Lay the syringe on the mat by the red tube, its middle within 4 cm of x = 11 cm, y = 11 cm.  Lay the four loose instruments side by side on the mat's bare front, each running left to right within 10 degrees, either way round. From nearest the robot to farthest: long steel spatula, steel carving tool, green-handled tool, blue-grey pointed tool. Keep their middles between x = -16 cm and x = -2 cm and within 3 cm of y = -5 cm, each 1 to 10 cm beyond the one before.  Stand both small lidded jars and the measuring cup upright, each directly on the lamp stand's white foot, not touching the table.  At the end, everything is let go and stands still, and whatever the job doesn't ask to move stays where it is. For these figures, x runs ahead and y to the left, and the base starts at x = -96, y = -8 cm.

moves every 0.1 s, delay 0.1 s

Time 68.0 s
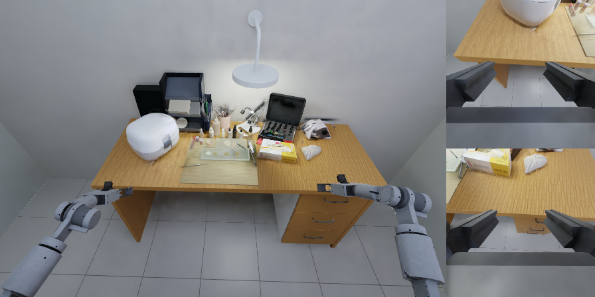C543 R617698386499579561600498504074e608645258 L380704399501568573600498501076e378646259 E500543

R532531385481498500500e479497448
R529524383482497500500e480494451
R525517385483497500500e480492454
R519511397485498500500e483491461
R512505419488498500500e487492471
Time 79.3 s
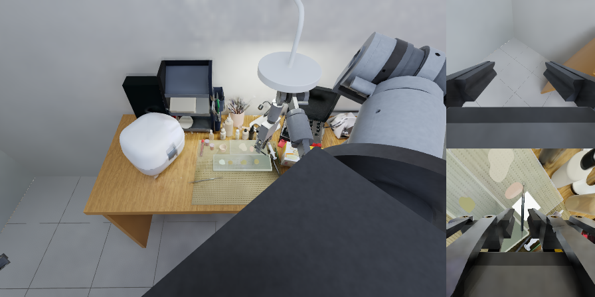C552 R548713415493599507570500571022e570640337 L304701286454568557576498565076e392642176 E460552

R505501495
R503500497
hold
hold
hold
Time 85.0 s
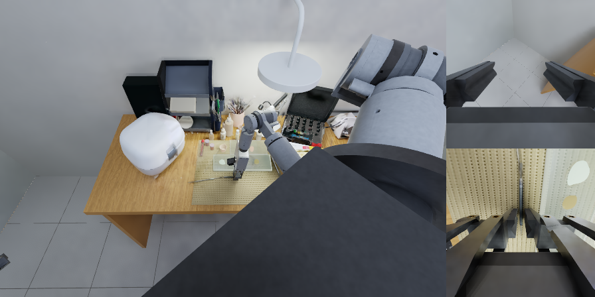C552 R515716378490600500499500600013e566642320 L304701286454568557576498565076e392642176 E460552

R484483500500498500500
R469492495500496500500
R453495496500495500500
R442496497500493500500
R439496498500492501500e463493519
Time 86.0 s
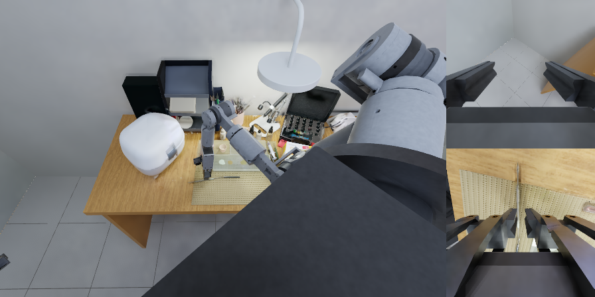C552 R479713377490600499483500599013e544638330 L304701285453568557576498565076e392642176 E460552

R501506499
Re504501504
Re503500504
hold
hold
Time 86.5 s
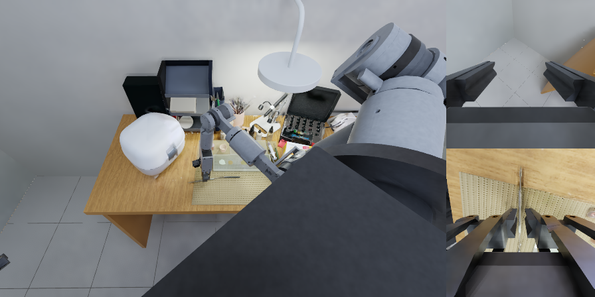C552 R478714375490599499482499598013e545639330 L304701286454568557576498565076e392642176 E460552

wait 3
R501503499500500500510
R501505499500500500510
R501507499500500500508
R501508499
R500507499
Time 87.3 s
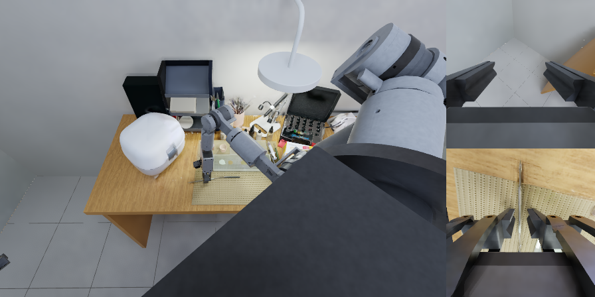C552 R479717375490600499483499599021e546639330 L304701286454568557576498565076e392642176 E460552

R500505500
R500502500e503500505
Re503500505
hold
hold
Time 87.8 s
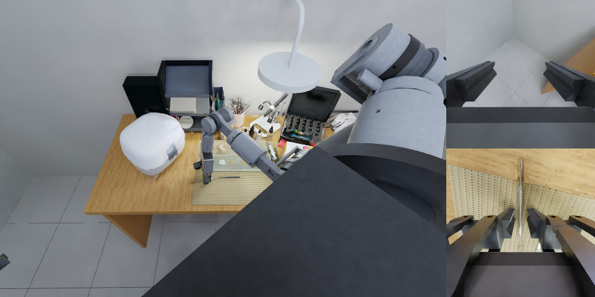C552 R479718375490599499483499599021e547639330 L304701286454568557576498565076e392642176 E460552

hold
R500500500500500500478
R500500500500500500478
R500500500500500500486
R501500501
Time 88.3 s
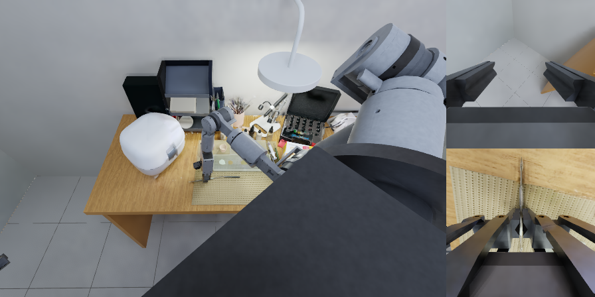C552 R479718375490599499483500599004e547639330 L304701286454568557576498565076e392642176 E460552

R501498501
hold
hold
hold
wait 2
R500489500
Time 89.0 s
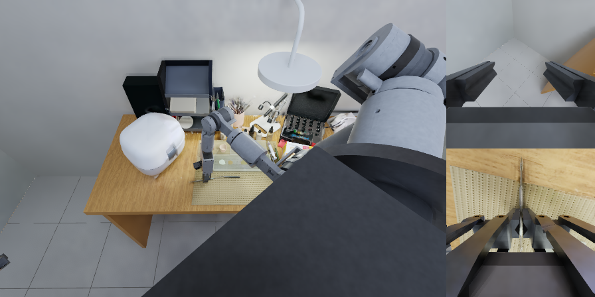C552 R479718375490599499483500599004e548639330 L304701286454568557576498565076e392642176 E460552

R500479500
R516485493500502500496
R533495485500504500496
R551502480499506500496
R558501480499507500496
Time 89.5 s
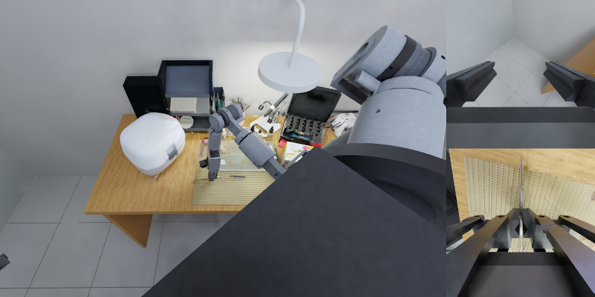C552 R491712371489599500488499599004e557641324 L304701286454568557576498565076e392642176 E460552

R562502481500507499496
R562502481500507499496
R552502483499506500496e548497478
R542502487500505500496e541495483
R526509492
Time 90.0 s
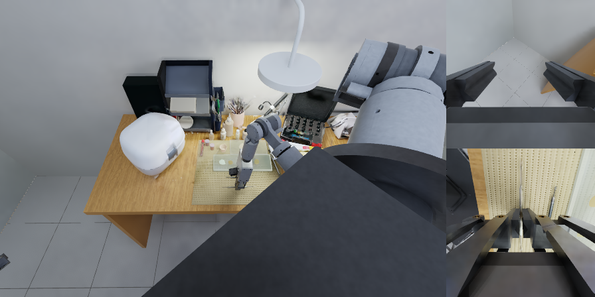C552 R519713362490599500499500600004e578642311 L304701286454568557576498565076e392642176 E460552

R511516496
R503513498
R501509498
R500504499
hold
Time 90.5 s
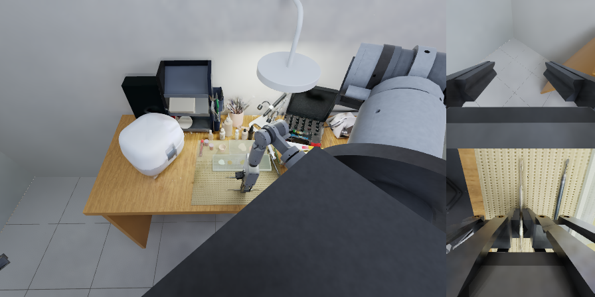C552 R522718361490600501501499600004e584641308 L304701286454568557576498565076e392642176 E460552

hold
hold
R500500500500500500514
R500499500500500500511
R499488503500500500509
R499478506
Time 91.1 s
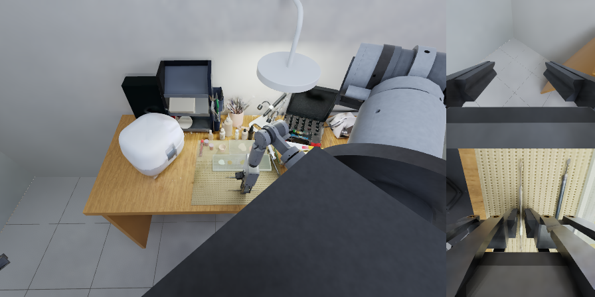C552 R522716361490600500500500600013e584641309 L304701286454568557576498565076e392642176 E460552

R494482517501503506500
R489489528502506511500
R484492541504509517500
R478493550505511522500e514497502
R476493554505512523500e510498501
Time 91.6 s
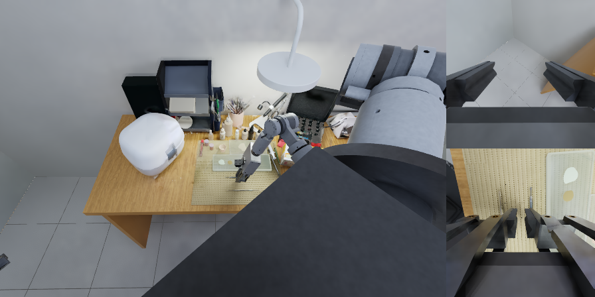C552 R514710377466594508512496599013e585640311 L304701286454568557576498565076e392642176 E460552

R476492554505512523500
R474491555505512523500
R473490556504512523500
R475490553504511522500
R478491550504511521500
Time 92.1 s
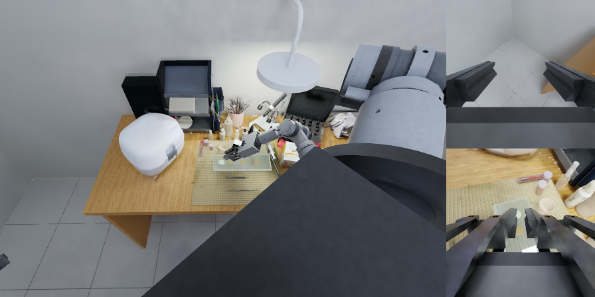C552 R501706407435571526534496594013e585640313 L304701286454568557576498565076e392642176 E460552

R482495535502508515500
R486498521501505509500
R489501513501502504500
R491504510
R495502505
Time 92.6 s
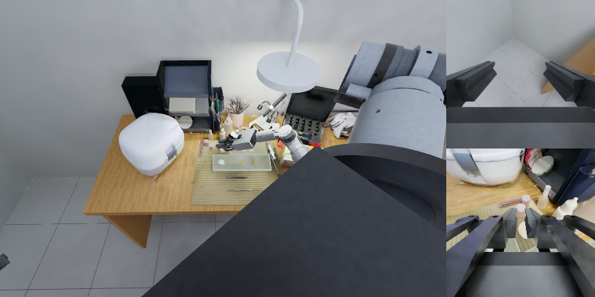C552 R494706418427560533541500591013e579641316 L304701286454568557576498565076e392642176 E460552

R498500501
hold
hold
R490505501500500500521
R480510501500500500521
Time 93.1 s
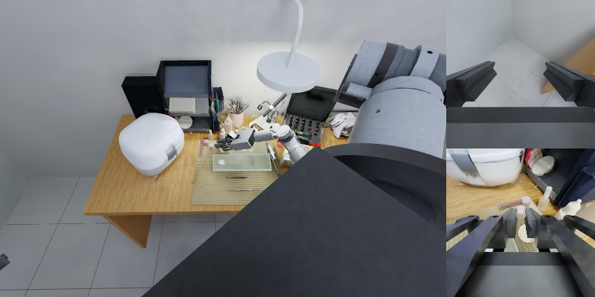C552 R493707419427560534542500591018e577642318 L304701286454568557576498565076e392642176 E460552

R480510505500500500516
R485510506500500500505
R489508506
R492506504
R494507504
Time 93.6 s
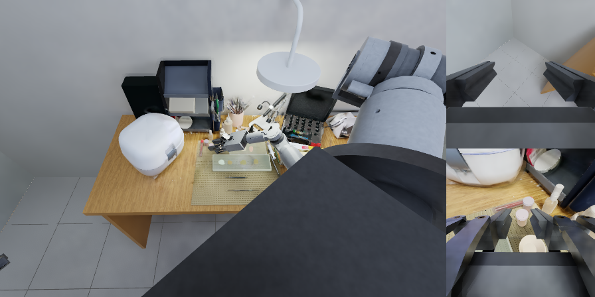C552 R485712421427560534542500591032e572642321 L304701286454568557576498565076e392642176 E460552

R496508504
R498504502
hold
hold
hold
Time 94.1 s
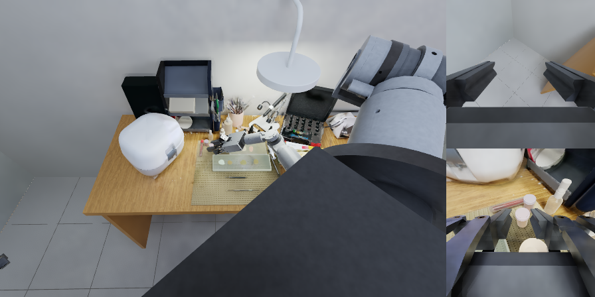C552 R484714421427560533542500591032e570642323 L304701286454568557576498565076e392642176 E460552

R499500500500500500495
R500500500500500500495
R500500500500500500495
R500500500500500500489
R500500500500500500489
R500500500500500500489
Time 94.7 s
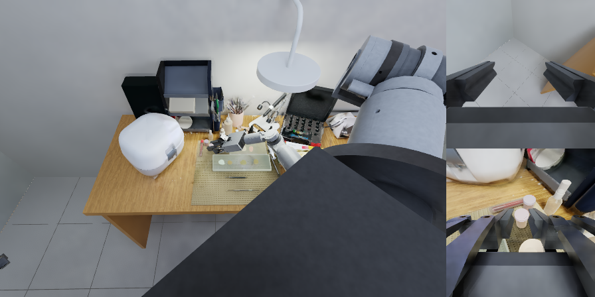C552 R484714422427560533542500591022e570642323 L304701286454568557576498565076e392642176 E460552

R500500500500500500490
R500500500500500500495
R500500500500500500495
R499500500500500500495
R500500500500500500505
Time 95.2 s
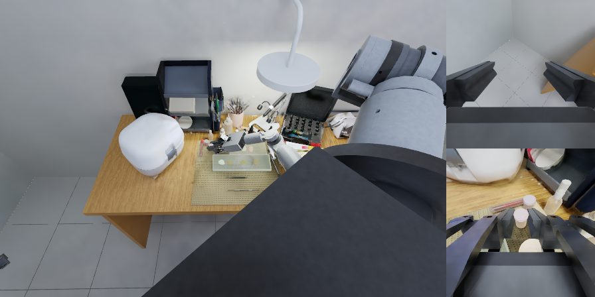C552 R484714422427560534542500591022e571642322 L304701286454568557576498565076e392642176 E460552

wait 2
R500488497
R500476494
R515475499500501500500
R531479504500502500500
R547488504499503500500
R558493504499504500500
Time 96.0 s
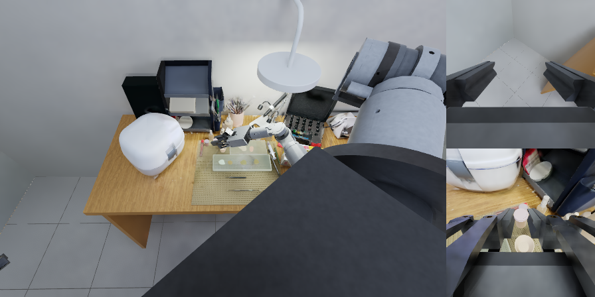C552 R494703422428559536544499590022e578641318 L303701285453568557576498565076e392642176 E460552

R562496503500505500500
R562496503500505500500
R562496502499505500500
R562496503500504500500
R562497502500504500500
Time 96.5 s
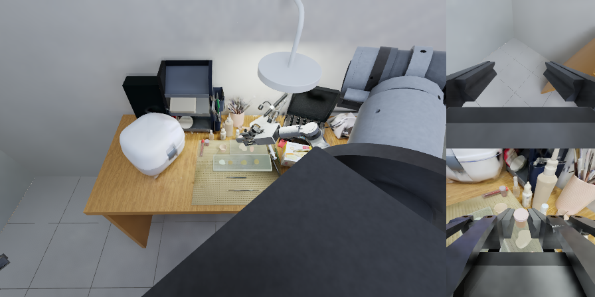C552 R527701424431559542551500586022e594638313 L304701286454568557576498565076e392642176 E460552

R562497502500505500500
R562496502500505500500
R562495503500504500500
R561496508500504500500
R560496513499505500500
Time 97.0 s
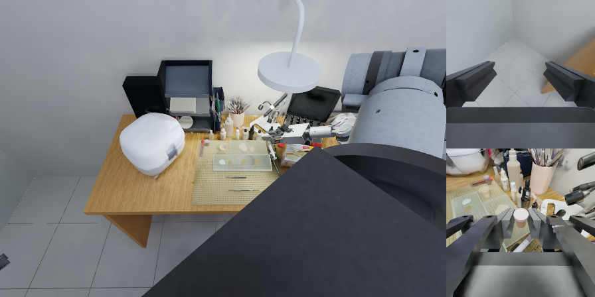C552 R559699426435559547558500581022e606634314 L304701286454568557576498565076e392642176 E460552

R544496532499504500500
R529497549e507497550
R515499553e500497556
R508501550
R500505535
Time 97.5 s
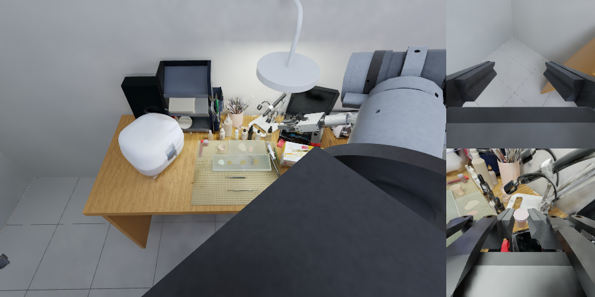C552 R575699447436560549561500579022e611631331 L304701286454568557576498565076e392642176 E460552

R493507522
R489509514
R489510511
R489510510
R489510509
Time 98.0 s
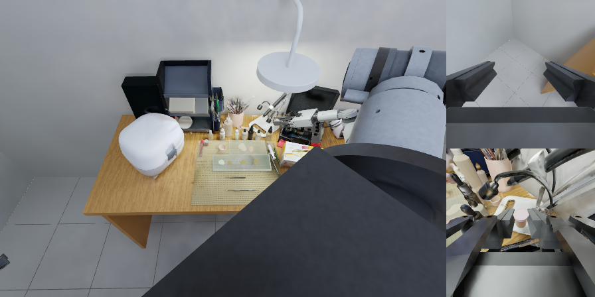C552 R571704455436560549561501579022e608630342 L304701286454568557576498565076e392642176 E460552

R493505505
R497501502
hold
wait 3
R496505504
R492511508
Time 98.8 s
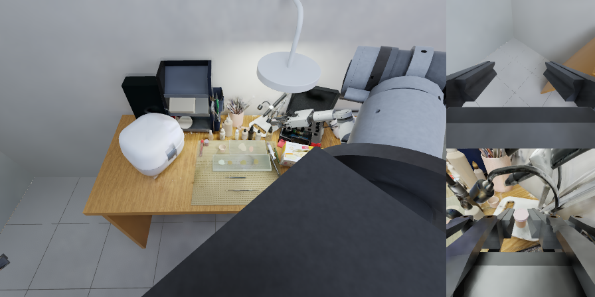C552 R568707457436560549561501579022e605631346 L304701286454568557576498565076e392642176 E460552

R489512509
R489511510
R490508508
R492506506
R496505504
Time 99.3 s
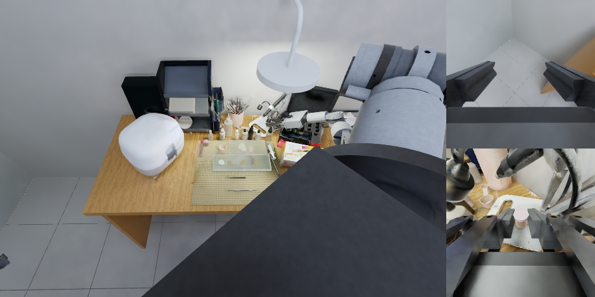C552 R563712461436559549561501579022e602630351 L304701286454568557576498565076e392642176 E460552

R499503503
R500502502
hold
hold
hold
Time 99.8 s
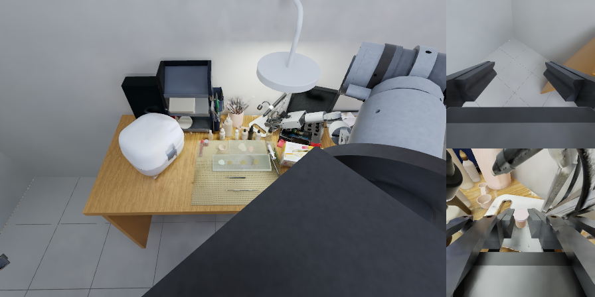C552 R563713462436559548561501580022e601630353 L304701286454568557576498565076e392642176 E460552

hold
R500500500500500500514
R500500500500500500508
R500500500500500500506
hold
hold
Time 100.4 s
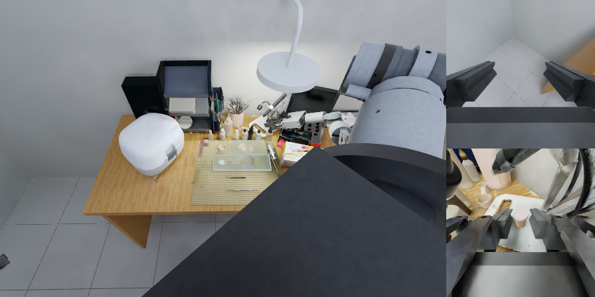C552 R563713462436560548561500580029e602630352 L304701286454568557576498565076e392642176 E460552

hold
R503494495
R506490489
R513486487
R518484486
R521480484
R522478482
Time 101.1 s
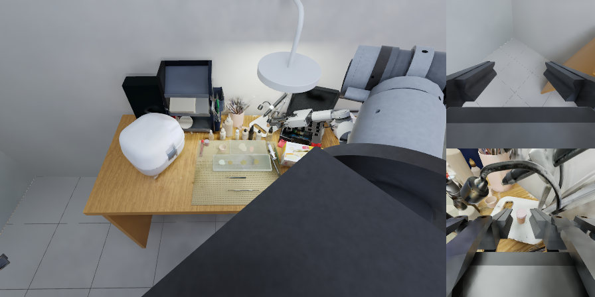C552 R570705456436560549560499580029e606631342 L304701286454568557576498565076e392642176 E460552

R517483469
R509486459
R497493448
R488496442
R471502448498499497500
